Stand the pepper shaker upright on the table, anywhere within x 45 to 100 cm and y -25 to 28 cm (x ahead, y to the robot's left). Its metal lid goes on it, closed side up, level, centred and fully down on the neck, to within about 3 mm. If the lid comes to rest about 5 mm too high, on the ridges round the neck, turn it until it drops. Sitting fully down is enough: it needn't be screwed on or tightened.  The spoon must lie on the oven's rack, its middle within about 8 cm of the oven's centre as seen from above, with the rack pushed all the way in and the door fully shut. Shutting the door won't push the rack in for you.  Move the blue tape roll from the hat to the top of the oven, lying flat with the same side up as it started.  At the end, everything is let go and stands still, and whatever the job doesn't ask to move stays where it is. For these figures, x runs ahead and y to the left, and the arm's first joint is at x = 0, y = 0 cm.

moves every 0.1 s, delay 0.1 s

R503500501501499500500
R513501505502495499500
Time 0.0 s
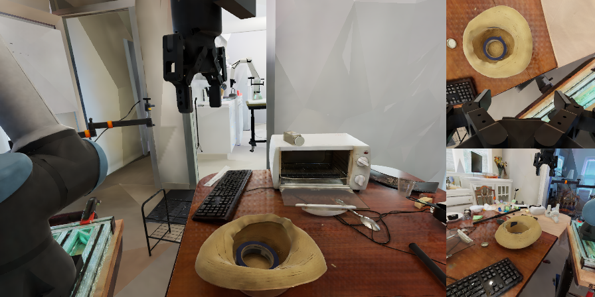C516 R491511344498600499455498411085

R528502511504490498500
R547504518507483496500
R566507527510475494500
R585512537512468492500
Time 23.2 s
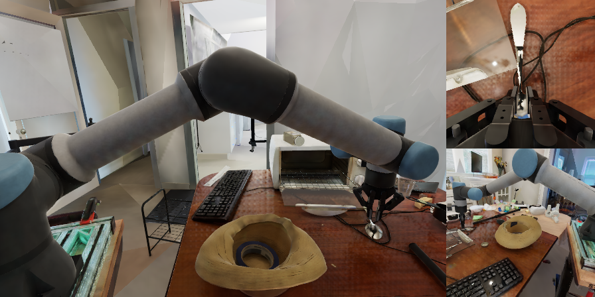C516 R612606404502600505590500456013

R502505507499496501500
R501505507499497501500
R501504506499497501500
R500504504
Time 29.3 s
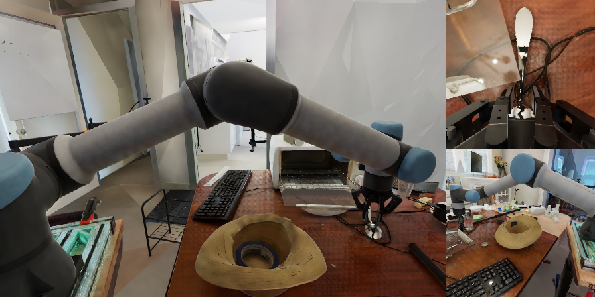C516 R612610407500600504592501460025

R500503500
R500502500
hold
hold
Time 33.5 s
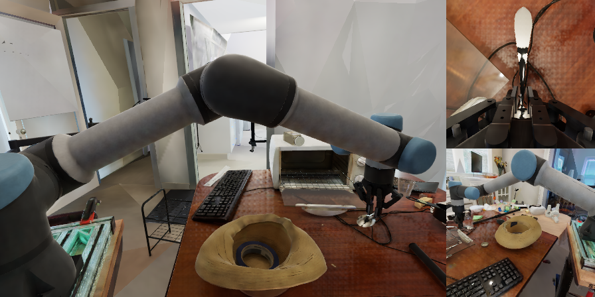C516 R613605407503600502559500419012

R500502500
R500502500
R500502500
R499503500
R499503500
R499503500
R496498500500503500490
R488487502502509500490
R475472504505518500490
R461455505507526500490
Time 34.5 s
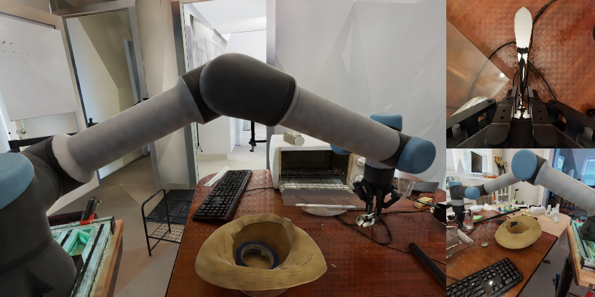C516 R612604407503600503557501418012

R450445506509532500490
R446444505509532500490
R452453504508527500490
R465467503506519500490
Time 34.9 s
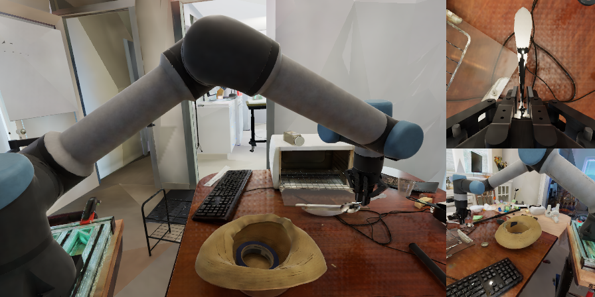C516 R602593408504600508536506407012

R478479502504511500490
R488488501502506500490
R494493501501503500490
R497495500
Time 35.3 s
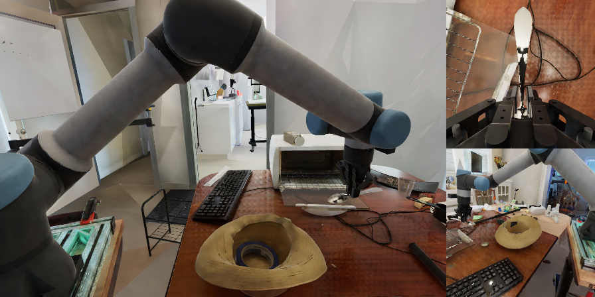C516 R595588409505599511525510404012

R498496500
R499496501
R500497501
hold
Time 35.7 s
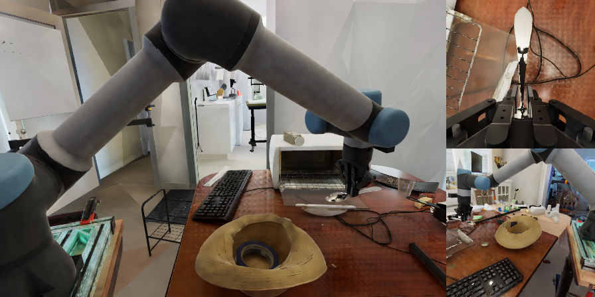C516 R595587409505599512524510403012

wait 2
R499501504501501500490
R494500514502505500490
R487500528504511501490
R479499543506517501490
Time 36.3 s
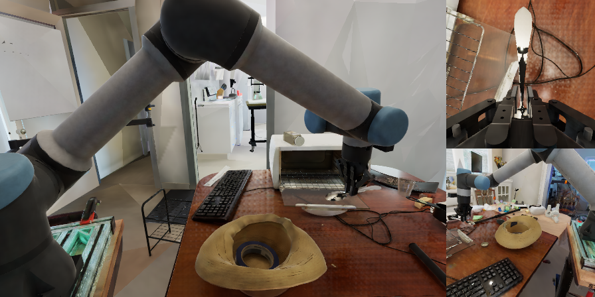C516 R594586410505599512522511403012

R471499555507523502490
R466498563508526503490
R464498564508526504490
R466498558508524504490
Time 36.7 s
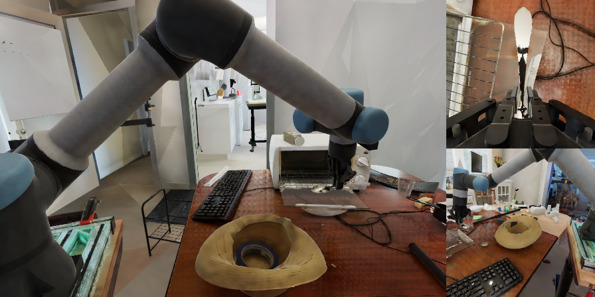C516 R588586422506598517506516402012

R472499545506519504490
R481499530504513503490
R488500518503507502490
R494500509502504501490
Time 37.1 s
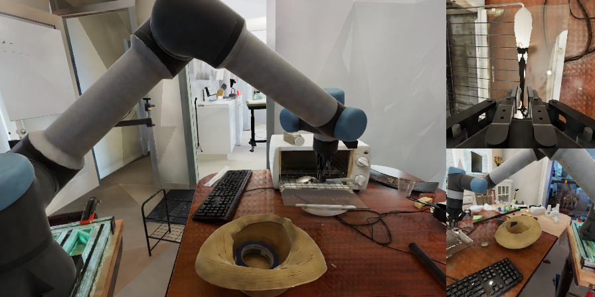C516 R582585434506598521488522403012

R497501504
R498501502
hold
hold
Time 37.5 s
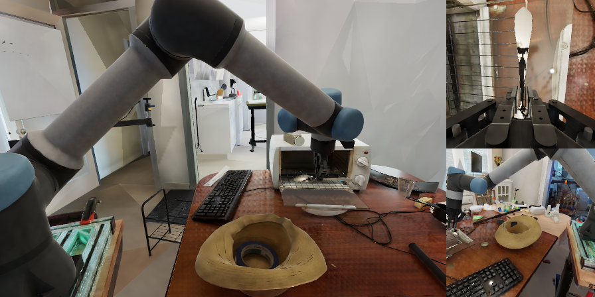C516 R580585436506597522486523404012

R502508510
R505522530
R506530540
R506528536
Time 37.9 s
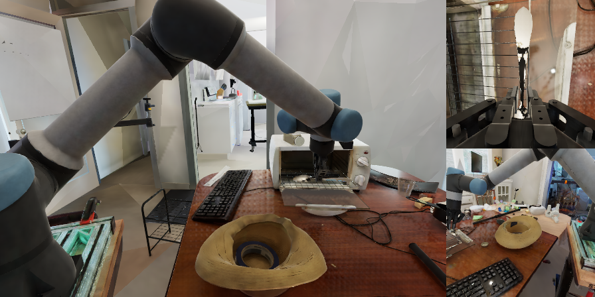C516 R581587438507597522486523404012

R504522526
R503514515
R502509507
R501506503
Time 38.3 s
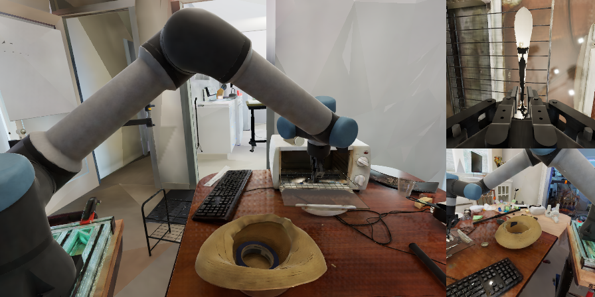C516 R581591445507597523486523404012

R501505501
R501504500
R501503499
hold
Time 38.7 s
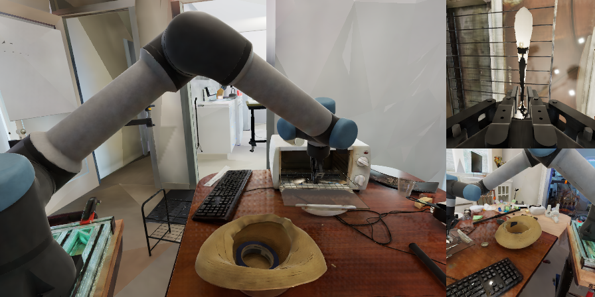C516 R582593446507597522486523404012

hold
hold
hold
hold
R500499499500500500514
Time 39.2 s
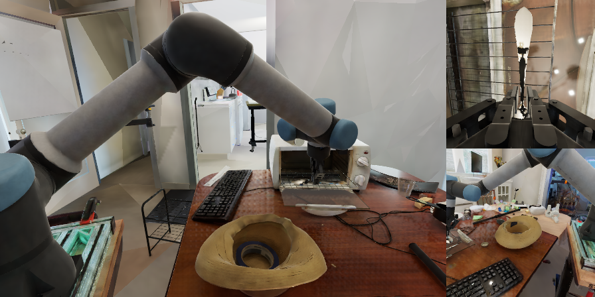C516 R582593446506597522486523404012

R500499500500500500513
R500499500500500500513
R500499500500500500513
hold
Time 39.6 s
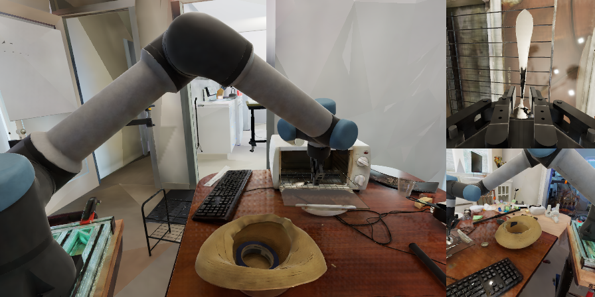C516 R582593446506597522486523404023

hold
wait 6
R499493499
R499487497
R499486497
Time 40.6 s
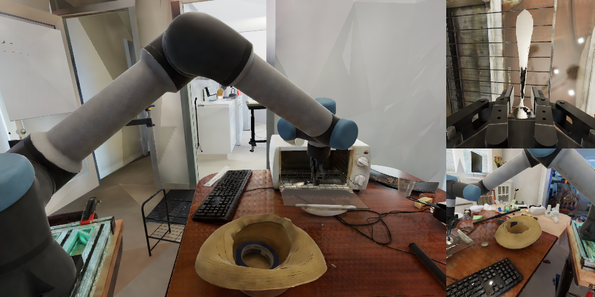C516 R582593446506597522486523404025

R501485493500498499500
R503486490500496498500
R506490487501493496500
R509493484502491494500
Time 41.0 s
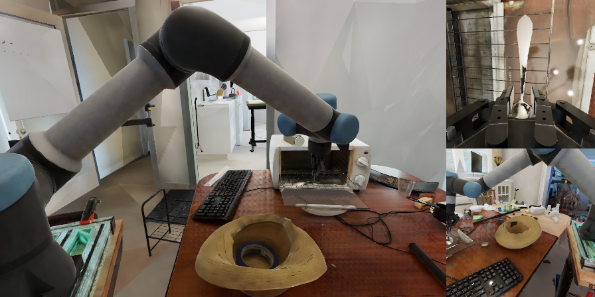C516 R582589444507597522487523403025

R509497485502491494500
R510499484503490494500
R511500483503490494500
R511500484503491494500
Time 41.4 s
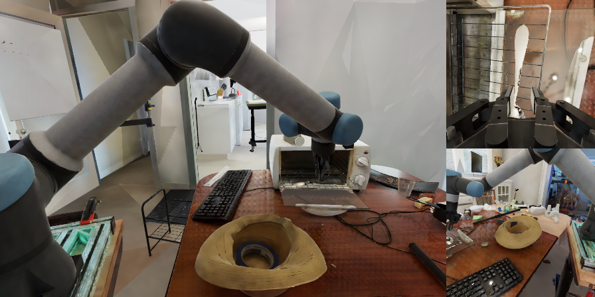C516 R584587441510596524496525403025

R511500483503490494500
R512500483503489493500
R511501485503490494500
R511501485503488492500
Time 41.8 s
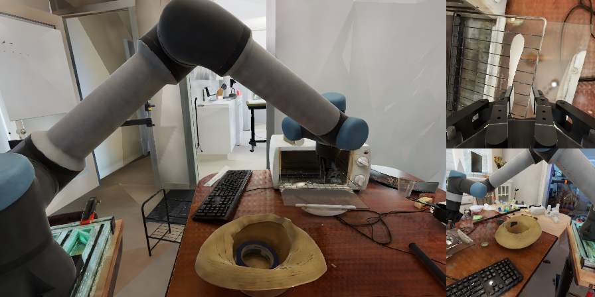C516 R587587437513595528505527404025

R510501485504486491500
R508501486505482489500
R506501488505480487500
R504502490506477485500
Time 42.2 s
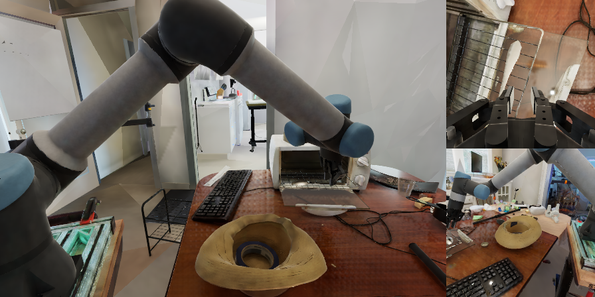C516 R590587433516593532518529406025

R502502492507475484500
R501502494507474483500
R500502495507473483500
R499501495507473483500
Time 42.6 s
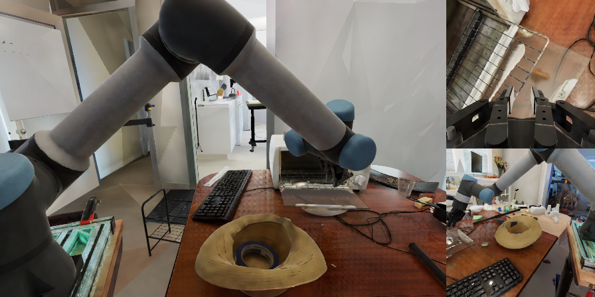C516 R591588431520589541540531414025

R499501495507473483500
R498502495507473483500
R498502495507473483500
R498504495507472483500
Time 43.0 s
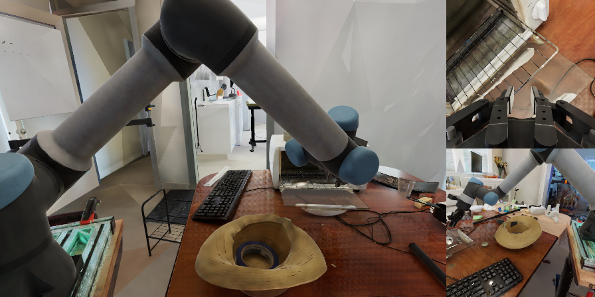C516 R591587430522583551563528427025

R497505495507472483500
R497506495507472483500
R497507495508473483500
R497507495508473483500
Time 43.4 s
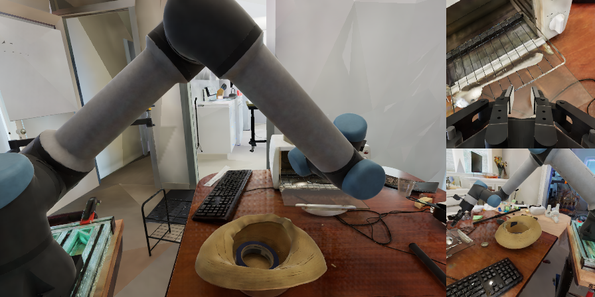C516 R591587429521577561582521446025

R497507495508473483500
R497508495507473484500
R496508496507474484500
R497512498506478486500
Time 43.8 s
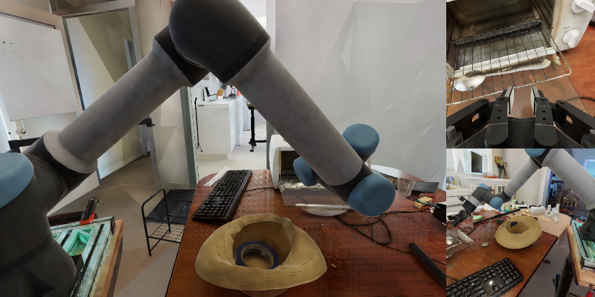C516 R590587428517570569593512464025

R498515499505481488500
R499519502504487492500
R500523504502492495500
R500522505501496498500
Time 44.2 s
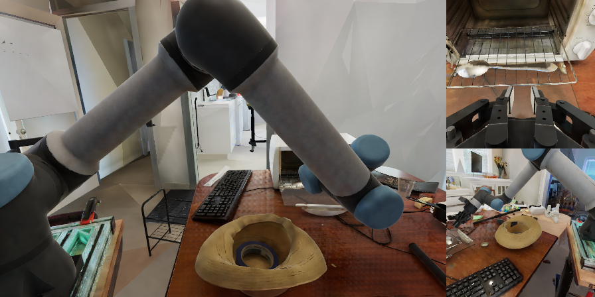C516 R590589427512565575598502482025

R501520509
R501517514
R501513513
R501510517
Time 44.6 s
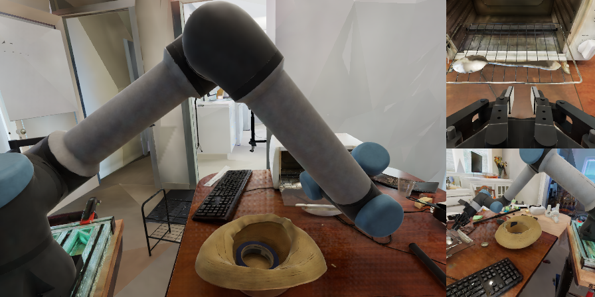C516 R590593429511564576599500486025

R501508519
R501506518
R502505520
R502505522
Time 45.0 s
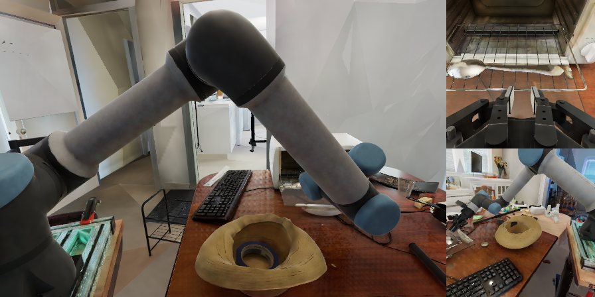C516 R591594433511564576599500486025

R502505520
R502505522
R502505523
R501505520
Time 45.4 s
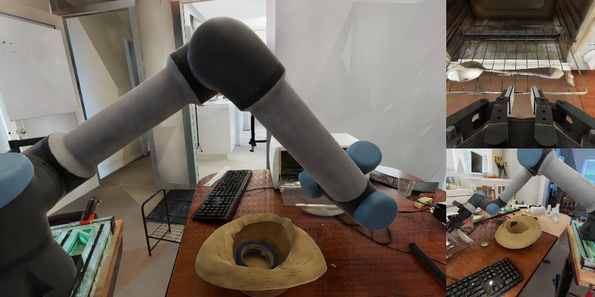C516 R591594437511564576599500486025

R501505521
R501505522
R501505521
R501505522
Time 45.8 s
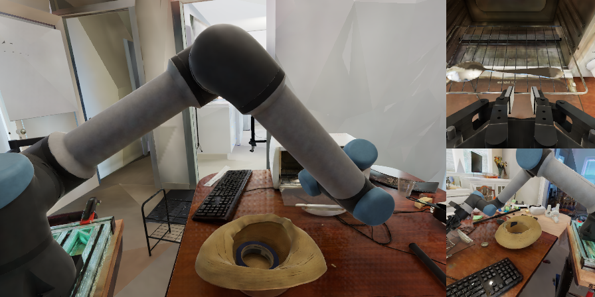C516 R592594442511564576599500486025

R501505523
R501505521
R501505521
R501505520
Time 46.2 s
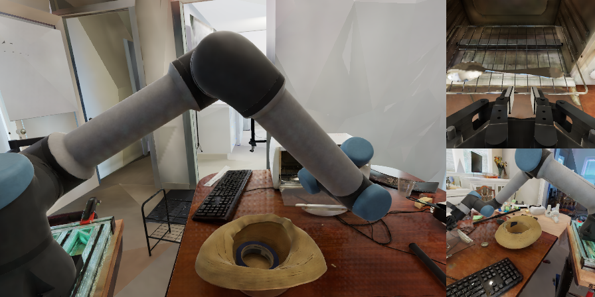C516 R593594447511564576599500486025

R501505519
R501505516
R500506515
R500506514
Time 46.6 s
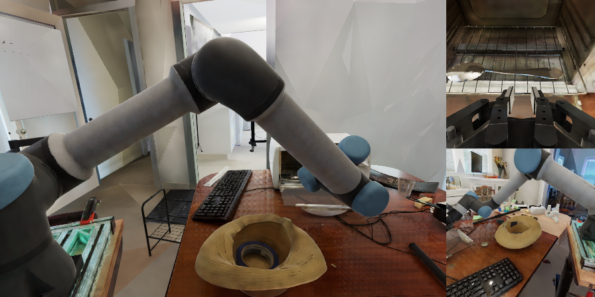C516 R594594451511564576599500486025

R500506514
R500506513
R500506512
R499506510
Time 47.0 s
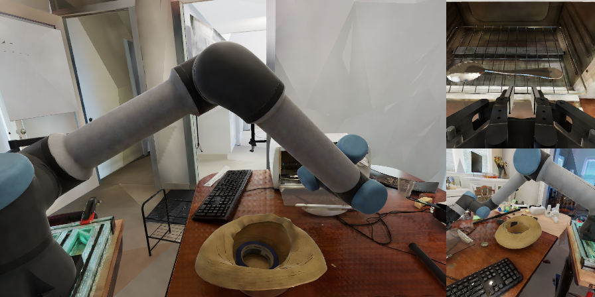C516 R594594454511564576599500486025

R499506509
R499506509
R499506508
R499506508
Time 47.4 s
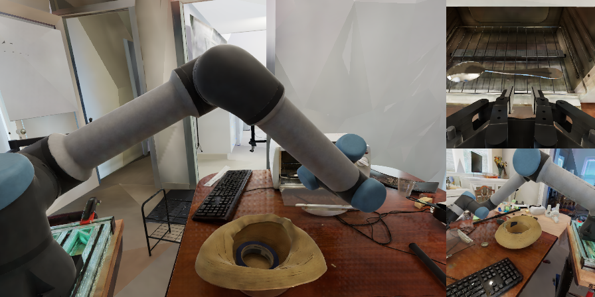C516 R594594456511564576599500486025

R499506507
R499506507
R499506506
R499506506
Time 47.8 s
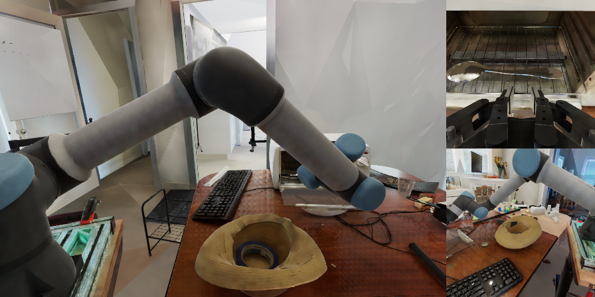C516 R595594458511564576599500486025

R498506506
R498506505
R498506505
R498506505
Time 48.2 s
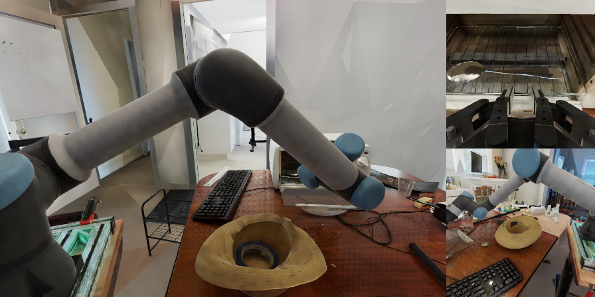C516 R595594459511564576599500486025

R499506506
R499506506
R499506506
R499506506
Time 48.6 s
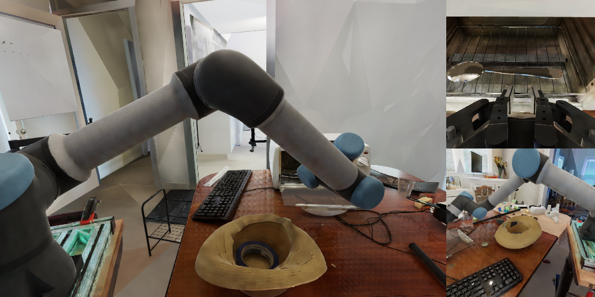C516 R595594460511564576599500486025

R498506504
R498506503
R498506502
R498506502
